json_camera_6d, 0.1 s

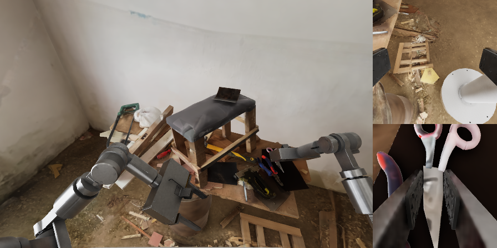R 447 174 875, -5 34 94, 100 -4 6, 20. L 41 277 567, 72 63 29, -26 62 -74, 94. Base. Head 0 40. Camera 732, 0 -77 -64
{"right": {"position": [0.447, 0.174, 0.875], "rotation": [-0.054, -0.940, 0.337, 0.997, -0.036, 0.061], "gripper": 0.020}, "left": {"position": [0.041, 0.277, 0.567], "rotation": [0.647, -0.457, -0.610, -0.255, 0.624, -0.739], "gripper": 0.094}, "base": [0.000, 0.000, 0.000], "head": [0.000, 0.698]}

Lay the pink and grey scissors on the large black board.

{"right": {"position": [0.448, 0.176, 0.877], "rotation": [-0.056, -0.940, 0.337, 0.997, -0.037, 0.062], "gripper": 0.000}, "left": {"position": [0.041, 0.277, 0.567], "rotation": [0.647, -0.457, -0.610, -0.255, 0.624, -0.739], "gripper": 0.094}, "base": [0.000, 0.000, 0.000], "head": [0.000, 0.696]}
